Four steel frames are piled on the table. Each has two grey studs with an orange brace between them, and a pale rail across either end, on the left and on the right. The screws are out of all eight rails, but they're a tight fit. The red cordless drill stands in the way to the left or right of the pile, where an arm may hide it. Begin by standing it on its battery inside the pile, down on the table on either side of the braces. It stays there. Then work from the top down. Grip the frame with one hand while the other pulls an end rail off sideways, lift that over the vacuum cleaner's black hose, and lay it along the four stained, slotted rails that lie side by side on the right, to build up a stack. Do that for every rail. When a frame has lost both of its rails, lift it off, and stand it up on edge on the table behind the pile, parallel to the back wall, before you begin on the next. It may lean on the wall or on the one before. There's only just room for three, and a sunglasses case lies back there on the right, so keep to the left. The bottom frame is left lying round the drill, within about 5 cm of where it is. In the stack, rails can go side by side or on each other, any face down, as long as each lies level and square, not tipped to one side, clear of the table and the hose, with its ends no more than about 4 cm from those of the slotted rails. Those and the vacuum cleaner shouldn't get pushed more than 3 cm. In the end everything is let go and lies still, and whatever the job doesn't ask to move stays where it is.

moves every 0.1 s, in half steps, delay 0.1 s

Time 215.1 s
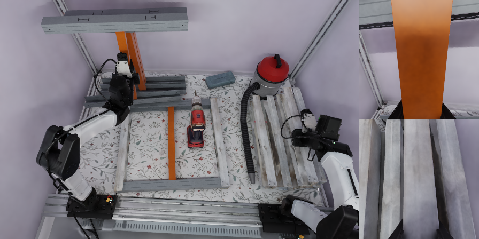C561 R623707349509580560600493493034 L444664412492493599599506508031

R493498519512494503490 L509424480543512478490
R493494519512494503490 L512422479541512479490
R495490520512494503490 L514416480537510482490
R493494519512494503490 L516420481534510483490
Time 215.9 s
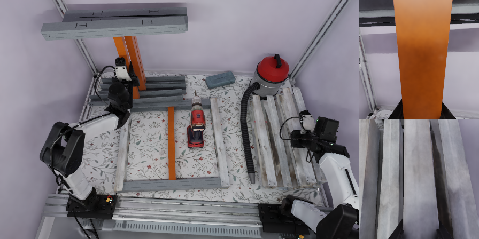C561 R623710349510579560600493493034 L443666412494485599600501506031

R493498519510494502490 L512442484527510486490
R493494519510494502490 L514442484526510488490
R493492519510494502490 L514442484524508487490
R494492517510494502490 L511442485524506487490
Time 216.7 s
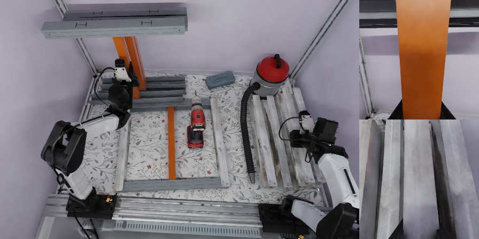C561 R623710350508578563600494494034 L443666412496481598600499504030

R497498505 L509444485520506490490
L507446486520504490490
L501450487517502492490
L501458489514500493490
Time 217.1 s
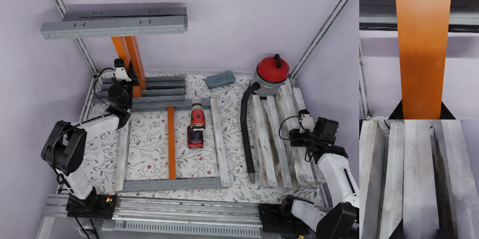C561 R622710351507576564600495496034 L444664412497478598600496502030

L499468493511500496490
L498474495505500498490
L496480498
L498486499
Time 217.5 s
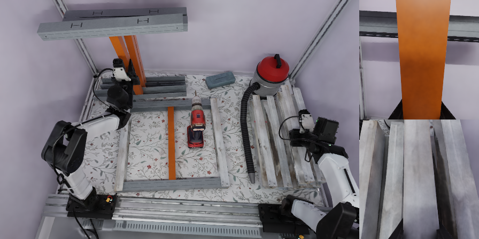C561 R622710351507576565600495496034 L444661411497474596600494501030

L498486499
L499492506
L500496513502500501490
L501504522504500500490
L502516529
L502536534
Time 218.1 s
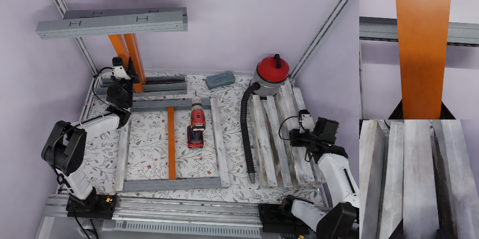C561 R622710351507576564600495496034 L445658412497471596600492501030

L501556540496500505490
L500570538490498506490
L497572534488498507490
L494556526490498506490
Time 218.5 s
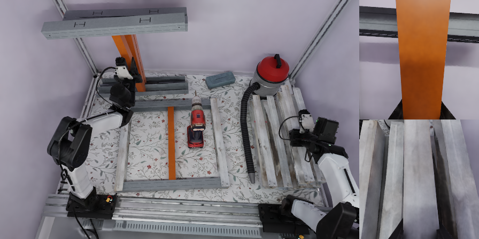C561 R622710351507576564600495496034 L447663415498472596600493500030

L492548523493498506490
L492548523493498506490
L489552524493496506490
L490552522491496505490
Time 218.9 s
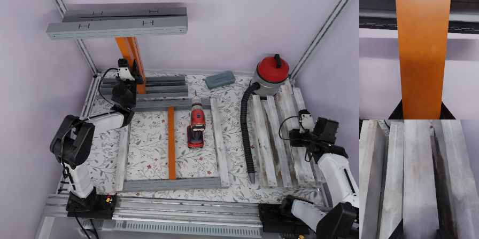C561 R622710351507576564600495496034 L447667416499474597600495499030

L490548522491496505490
L489544519493496506490
L489544519493496506490
L491548520491496505490
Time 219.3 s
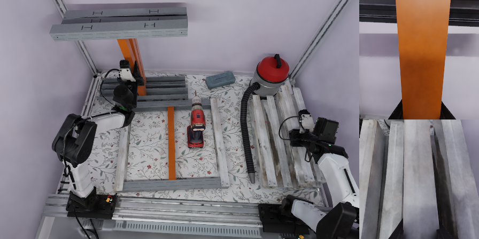C561 R622710351507576564600495496034 L448670417499476597600495500030

L489544519494496504490
L488536516494496504490
L487530514496496505490
L487526514496496503490
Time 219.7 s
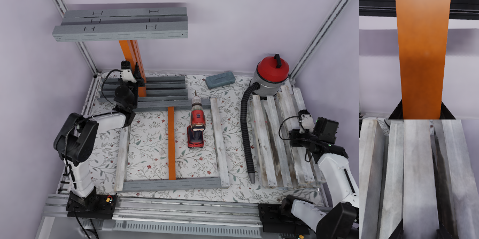C561 R622710351507576564600495496034 L448672418499478597600496500030

L487526514
L487526514
L488524512
L491516509
L496504503
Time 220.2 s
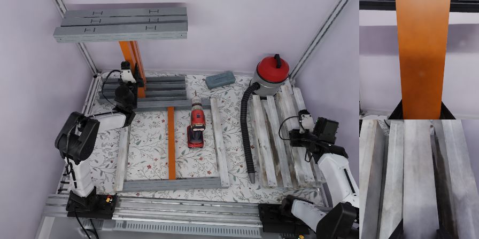C561 R622710351507576564600495496034 L446676419498480598600497501030

L500494500
L503492499
L501492498
L501494498
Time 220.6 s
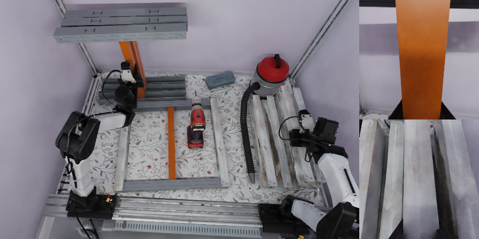C561 R622710351507576564600495496034 L446676420498480598600497501030

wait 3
R502508501 L504506500499500502490
R502516501502500501490 L507512503498500504490
R502524501 L507518503
R503524504506498501490 L509526504496502505490
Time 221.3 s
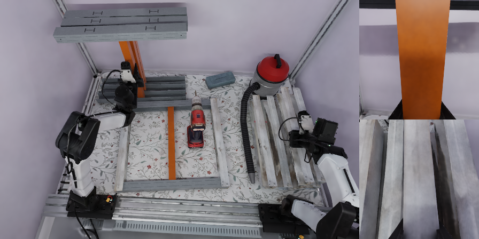C561 R622712350506577563600495495034 L446676420498479598600498502030

R502510510509498500490 L508530502
R500504509506498501490 L505530498
R497502507504498500514 L505524498497502501537
R497502505502498501511 L506522496497502501537
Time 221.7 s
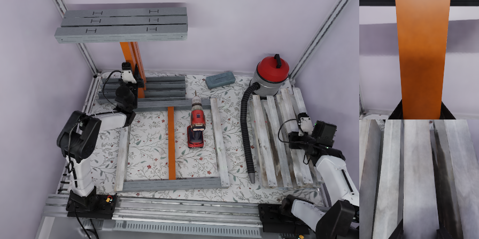C561 R623714350507576564600495495034 L446677420498479598600498502033

R497502505502498501510 L505528498495502502531
R496506500 L507562503481500509500
R495508497 L509582509473500511500
R495508497 L510590511467500513500
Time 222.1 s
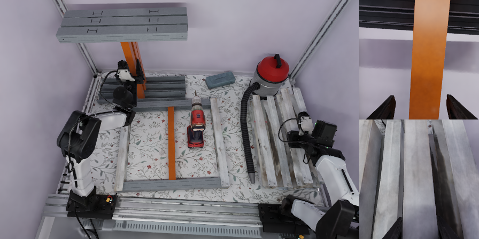C561 R623713351507575566600495495045 L446668418497467594600493501064

R495508496 L509590513467500513500
R495508496 L509590513467500513500
R497506496 L507584512470500512500
R497486496 L507572494473500510500
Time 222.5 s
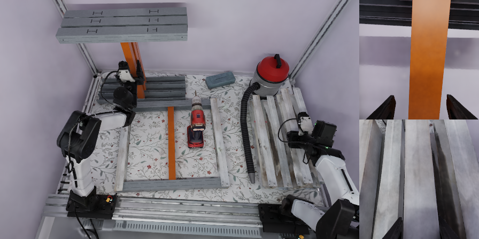C561 R623714351507575566600495495045 L446671419497470595600495501064

R497468496 L504552478481500509500
R497438496500500500512 L504532458487500505506
R500404500503500499512 L502500444495498502506
R500384504505500498509 L498468439
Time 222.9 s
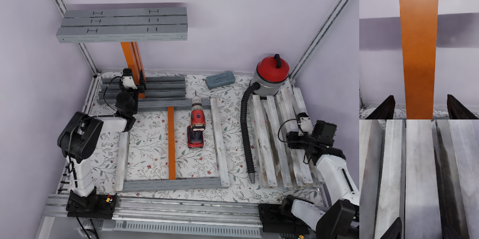C561 R623713350506577564600496496052 L447684415500482598600500500067

R491380500505500498507 L490446436503496495500
R480392491500500500507 L484444435501496494500
R475404484 L483454437496496494500
R454412481 L482470445485496495500
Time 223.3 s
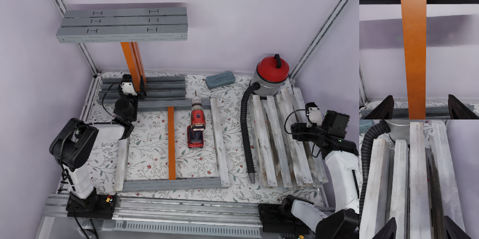C561 R622696352506575566600495497063 L448681406501483599600500499069

R440420478 L482486454474496494500
R431428477497506501500 L482498458467496495500
R431434472499508502500 L479508459462496496500
R435438469499512502500 L479522459458498496500
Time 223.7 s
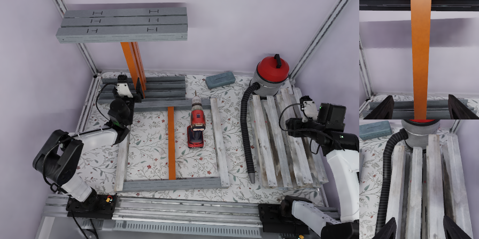C561 R611686352501575566600496502063 L446675398501491600600498499069

R436444468499514502500 L479534459455498497500
R434448467502516501500 L480542458453498498500
R435456465502516501500 L481544456451498497500
R439462465502518501500 L481540456453498498500
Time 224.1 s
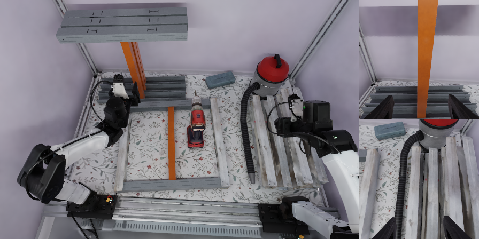C561 R597681348499577564600497505063 L444677393501508600600497499069

R441466466504518502500 L481534456453498496500
R442468468504520502500 L486524456458500496500
R441474470504520502500 L487518456460500492500
R440476472502520501500 L486522454461500493500
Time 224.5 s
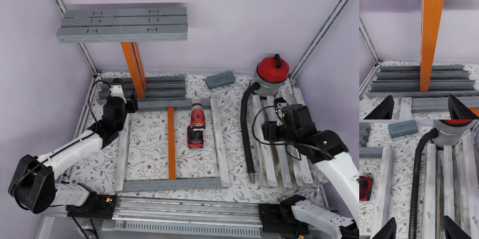C561 R582679343497577563600499507063 L441684386501530595600498499069

R439476474504520502500 L486526454460500492500
R443474475505520503500 L486526454461500493500
R443474475506520501500 L484528455461498493500
R443472475506520501500 L481528456463498494500
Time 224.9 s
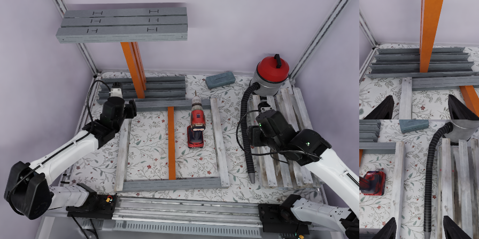C561 R568679338496579561600500507063 L441690380503548588600496498069

R440470476508518502500 L478528457466496493500
R440472476508518502500 L476530458466496493500
R442472477508518502500 L477530460468494492500
R441472479508516502500 L478530463470494493500
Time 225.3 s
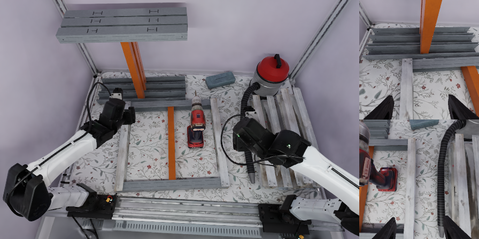C561 R554678334495580560600501507063 L439698374505563577600496498069

R440474481508516502500 L478538461470494493500
R440474478508514502500 L477548460468494494500
R439474480508514502500 L476558458465494495500
R438478482510512502500 L475576455462496496500
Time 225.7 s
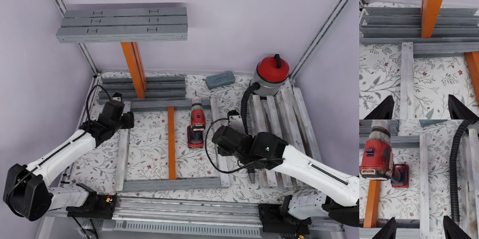C561 R541678329494580559600503506063 L438704369506573568600493498069

R438484486510512502500 L475592451460496496500
R439488489511512501500 L475600451459496498500
R435492496509512500500 L479584459465496499500
R433498502510510502500 L482564467472494498500
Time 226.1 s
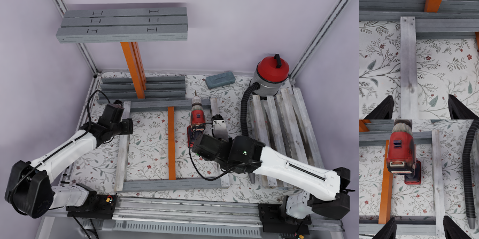C561 R527680326493581559600504506063 L436715363508583556600491499069

R436502505508510502500 L485546475478494499500
R438510510510508502505 L485532480485494499500
R435512516510506502505 L484522486489494499500
R436518519510506502500 L484516488491494500500
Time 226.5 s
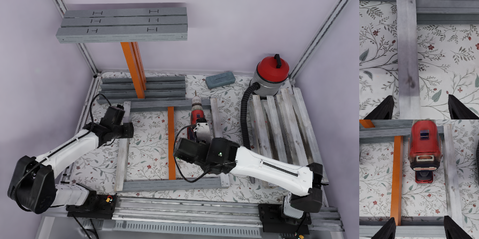C561 R515685326493581558600505505066 L435721361509587549600490499069

R437522526511506505500 L485512491493492501500
R436528532510504507500 L486508493493492501500
R440530534510504507500 L486508493493492501500
R443532542509502509500 L486508493495494502500
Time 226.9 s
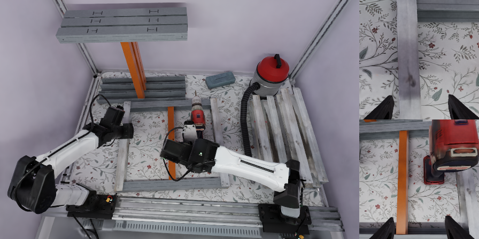C561 R505694329494582557600504505067 L435722360509587549599490500069

R445536547509502509500 L490508493495496502500
R452538550507502508500 L494506495
R456542557507502508500 L497504496
R459546558506500507500
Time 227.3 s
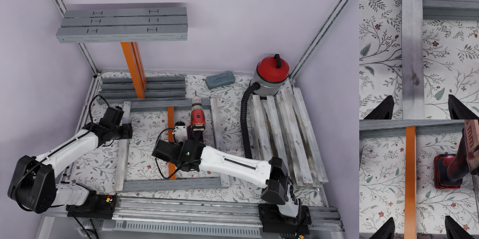C561 R497704334493581558600506505067 L434723360508588547599490502069

R458544557506500507500
R461542555506498507505
R464536549505498504505
R468524545506498505500
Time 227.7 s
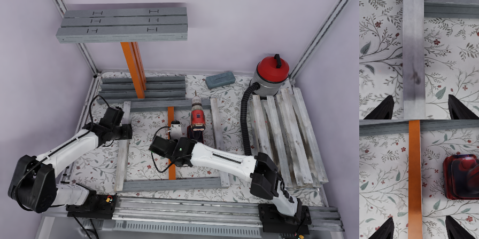C561 R492715341492582557600507505070 L434723359507589546600491502069

R471512537506500505500
R476502533506500505500
R480494528506502505500
R485492526506502505500
